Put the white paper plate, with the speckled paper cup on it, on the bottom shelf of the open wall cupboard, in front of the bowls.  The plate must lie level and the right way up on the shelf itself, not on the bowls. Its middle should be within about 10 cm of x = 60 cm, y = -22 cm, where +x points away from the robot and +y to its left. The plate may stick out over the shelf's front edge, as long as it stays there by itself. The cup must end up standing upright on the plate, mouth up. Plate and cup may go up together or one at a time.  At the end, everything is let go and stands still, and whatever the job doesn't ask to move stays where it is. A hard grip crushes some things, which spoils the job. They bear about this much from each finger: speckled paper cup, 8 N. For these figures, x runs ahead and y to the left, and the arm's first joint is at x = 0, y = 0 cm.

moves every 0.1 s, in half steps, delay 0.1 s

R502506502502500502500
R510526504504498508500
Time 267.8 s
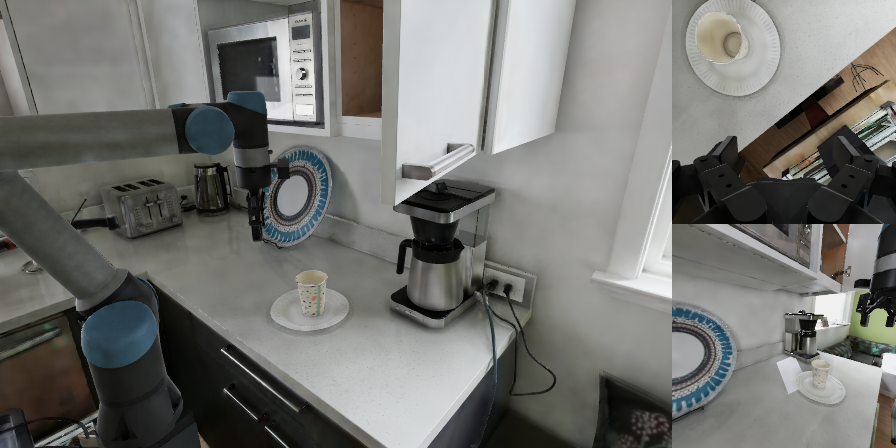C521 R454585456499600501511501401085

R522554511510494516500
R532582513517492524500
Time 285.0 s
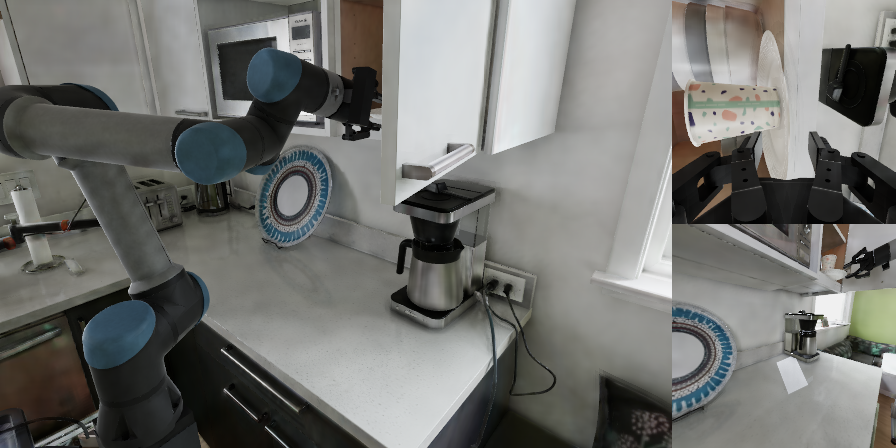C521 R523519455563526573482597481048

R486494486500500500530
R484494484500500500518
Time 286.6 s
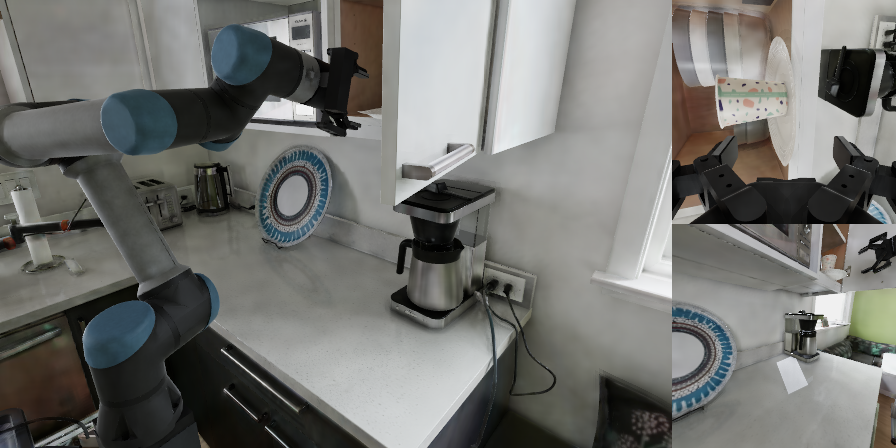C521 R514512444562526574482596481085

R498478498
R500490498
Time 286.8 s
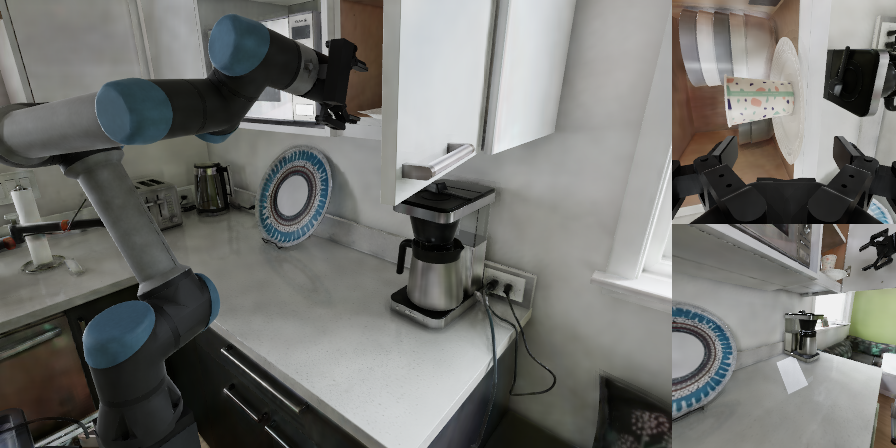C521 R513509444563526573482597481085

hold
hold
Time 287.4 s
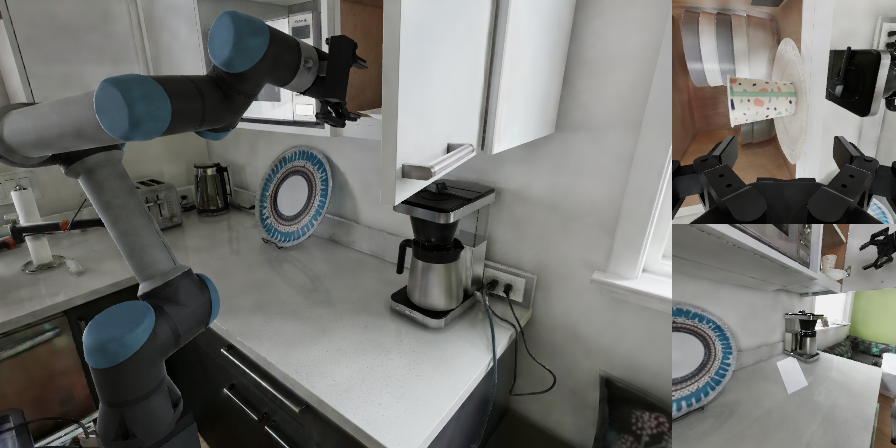C521 R513508444563526573482597481085

hold
hold
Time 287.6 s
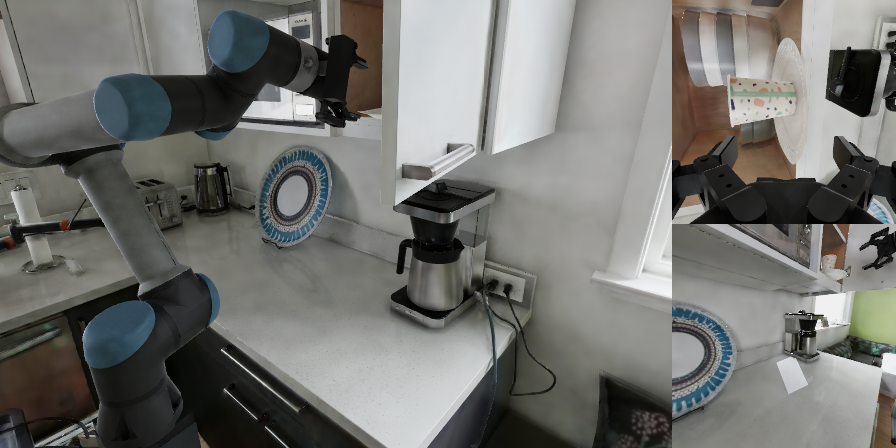C521 R513508444563526573482597481085

hold
hold
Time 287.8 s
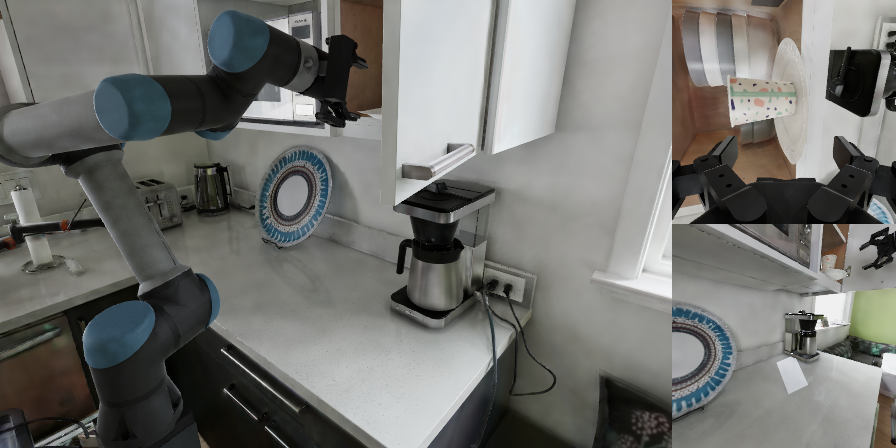C521 R513508444563526573482597481085

hold
hold
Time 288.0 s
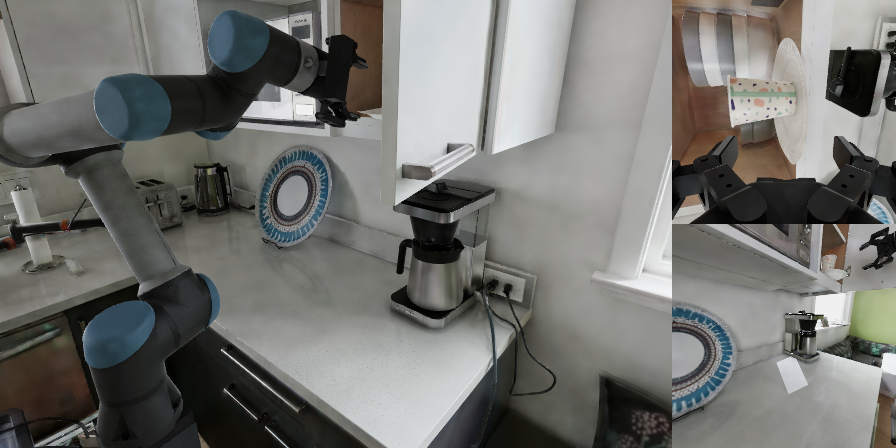C521 R513508444563526573482597481085

hold
hold
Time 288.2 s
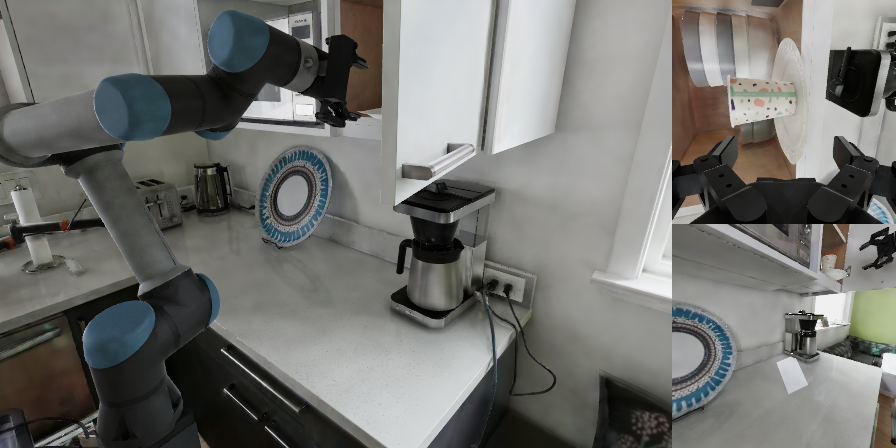C521 R513508444563526573482597481085

done
